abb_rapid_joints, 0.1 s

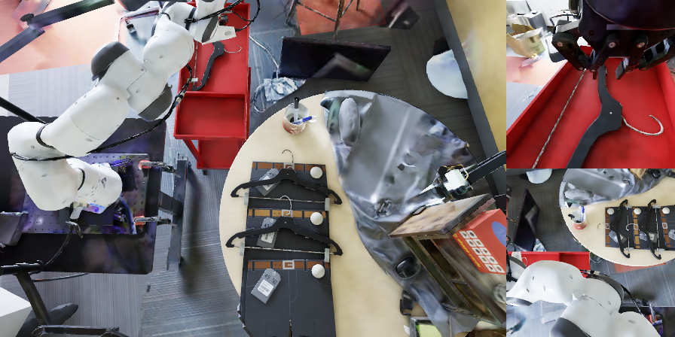R joints 31 67 38 -76 -29 144 -39, 380 693 34, -9 32 -94, 97 26 0, 45. Camera 559 -212 1197, 0 24 -97, 100 0 0
MoveAbsJ [30.9,67.5,37.5,-75.5,-29.0,144.2,-38.9], vmax, fine, tool0;
g_MoveTo 44.5;

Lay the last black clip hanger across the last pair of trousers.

MoveAbsJ [31.2,67.6,36.8,-75.6,-28.7,145.5,-37.7], vmax, fine, tool0;
g_MoveTo 44.2;
